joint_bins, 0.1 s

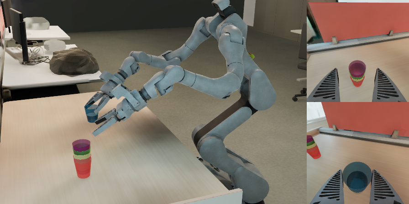R joints -12 -7 -37 -84 35 -55 -9, 726 114 164, 67 46 -58, 55 -83 -2, 86. L joints 38 53 -13 -92 -40 57 -17, 686 522 233, 82 -4 -57, -5 -100 -1, 108. Base. Camera 620 1959 865, -11 -93 -34, -99 12 0

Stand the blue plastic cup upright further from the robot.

132 132 125 133 131 130 123 159 128 128 128 128 128 128 128 234 128 128 128
